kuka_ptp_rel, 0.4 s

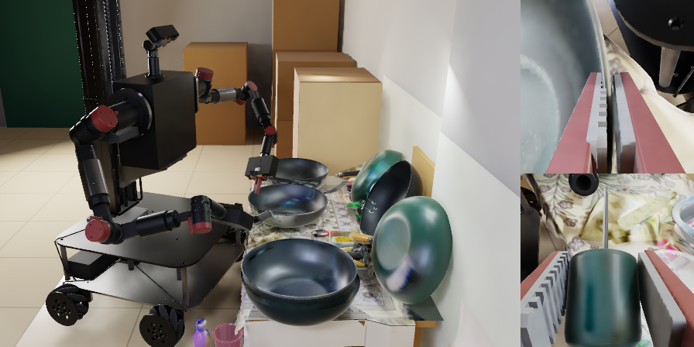R joints 125 -64 -106 -80 82 86 -64, 403 -180 162, 14 79 -59, 99 -16 1, 31. L joints 16 18 30 -105 47 -33 -58, 271 300 80, 1 -68 -73, -91 29 -28, 3. Camera 978 -1620 909, -32 88 -34, 94 34 0

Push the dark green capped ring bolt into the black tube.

R: PTP_REL {A1 1.17, A2 -0.37, A3 -1.11, A4 2.04, A5 1.07, A6 2.13, A7 -2.10}
R: GRIP(0.0)
L: GRIP(0.0)
